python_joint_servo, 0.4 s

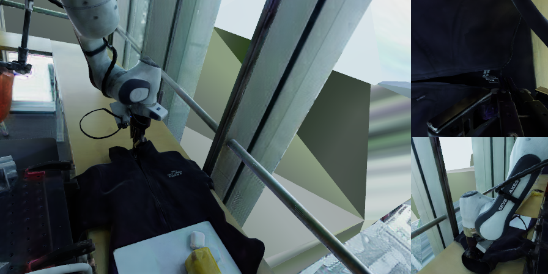R joints 30 54 -3 -96 4 151 25, 587 304 54, 0 1 -100, 0 100 1, 5. Camera 305 -414 608, 56 67 -48, 82 -49 29
arm.servo_j([0.523, 0.941, -0.051, -1.669, 0.070, 2.627, 0.433])
arm.gripper.move(0.005)

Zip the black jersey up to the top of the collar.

arm.servo_j([0.550, 0.954, -0.057, -1.623, 0.062, 2.583, 0.450])
arm.gripper.move(0.000)
